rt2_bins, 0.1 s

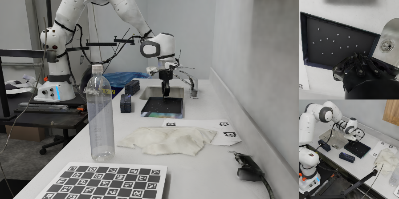R 585 -24 26, -3 0 -100, -20 98 0, 17. Camera 635 -1264 387, -10 95 -28, 99 11 -1

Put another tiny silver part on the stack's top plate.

0 128 128 127 128 128 128 203
